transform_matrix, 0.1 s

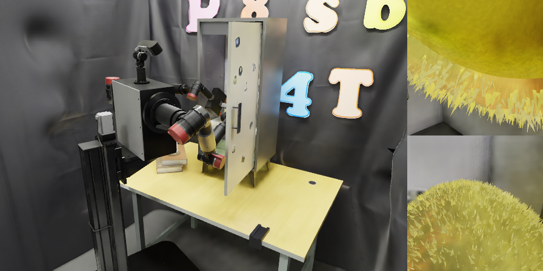R 675 3 397, 93 29 -23, -22 -7 -97, 70. L 619 155 403, 75 3 -66, -63 -23 -74, 70. Camera -550 -1216 902, 55 76 -34, 81 -59 0
right matrix: 0.301 -0.216 0.929 0.675 -0.954 -0.066 0.294 0.003 -0.002 -0.974 -0.226 0.397; gripper: 0.070
left matrix: 0.170 -0.634 0.754 0.619 -0.974 -0.226 0.030 0.155 0.152 -0.739 -0.656 0.403; gripper: 0.070

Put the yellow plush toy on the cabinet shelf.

right matrix: 0.269 -0.218 0.938 0.677 -0.963 -0.061 0.262 -0.008 0.001 -0.974 -0.226 0.396
left matrix: 0.202 -0.622 0.757 0.616 -0.967 -0.251 0.052 0.163 0.158 -0.742 -0.651 0.404; gripper: 0.069
